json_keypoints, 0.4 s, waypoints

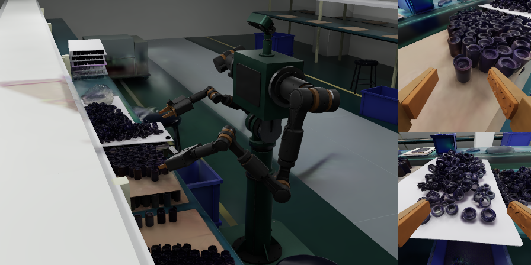R 352 -424 86, 93 1 -36, 0 -100 -3, 72. L 514 174 79, 58 -67 -47, -76 -65 -1, 45. Camera 949 1737 802, -32 -88 -34, -94 35 0
{"right": {"points": [240.3, -425.0, 129.8, 352.2, -378.2, 87.4, 352.0, -470.1, 84.9]}, "left": {"points": [445.2, 254.4, 135.6, 489.7, 152.9, 79.2, 539.2, 195.4, 79.6]}}

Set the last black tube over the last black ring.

{"right": {"points": [240.5, -425.0, 130.1, 352.3, -378.0, 87.5, 352.1, -469.9, 85.1]}, "left": {"points": [474.1, 224.3, 91.5, 518.0, 122.3, 35.2, 568.4, 165.4, 35.4]}}
